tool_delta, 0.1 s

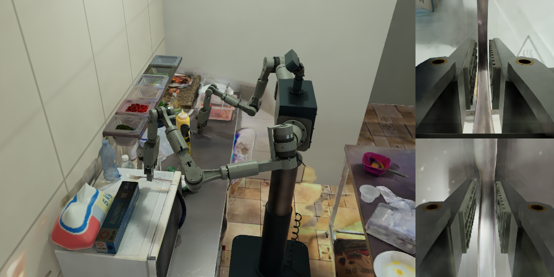R -50 1364 2077, -18 98 12, 52 -1 85, 15. L -253 1047 1232, -13 99 3, 19 0 98, 9. Camera 1404, 0 56 83, 100 0 0

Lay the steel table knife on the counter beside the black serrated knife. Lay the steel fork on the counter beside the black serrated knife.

R483497473499499500485 L500500500500500500491
